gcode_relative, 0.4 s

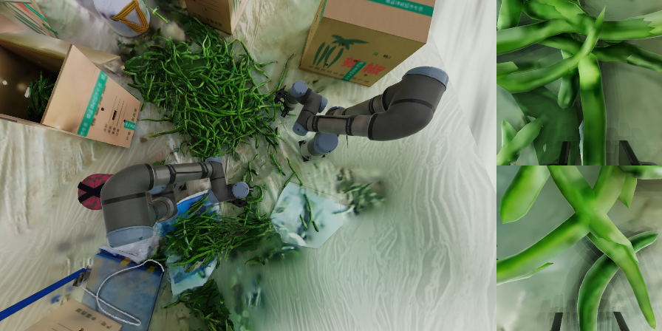R 272 -348 21, 0 0 -100, 70 -72 0, 40. L -136 34 12, 0 1 -100, 35 94 1, 40. Camera -101 -13 1154, 8 -2 -100, -23 -97 0

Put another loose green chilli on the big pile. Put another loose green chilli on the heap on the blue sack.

T1 G91 G1 X0.4 Y-0.2 Z-0.2 A0.1 B-0.1 C-0.2 S14.7
T2 G91 G1 X0.7 Y0.3 Z-1.3 A0.0 B0.0 C-0.2 S15.1
